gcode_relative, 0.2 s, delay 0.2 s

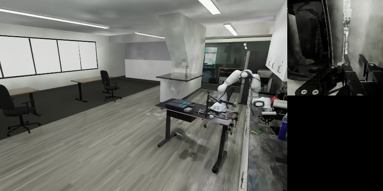R 550 -9 -42, 21 -1 -98, -96 -21 -20, 21. Camera 541 -2340 818, -64 72 -27, 75 66 0

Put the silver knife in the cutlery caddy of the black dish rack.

G91 G1 X-0.3 Y-0.4 Z-0.1 A-0.1 B0.2 C0.0 S20.8
